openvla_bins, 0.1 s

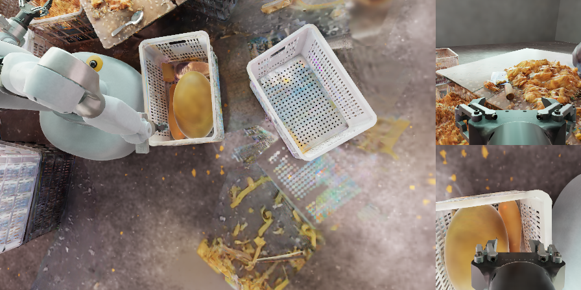R -261 -88 1137, 8 -13 99, -100 -4 7, 60. L -801 -692 1145, 42 -87 25, 91 40 -15, 102. Camera 1438, -14 -3 -99

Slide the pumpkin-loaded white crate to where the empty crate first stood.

118 136 134 123 131 120 152 128 128 128 128 128 128 255
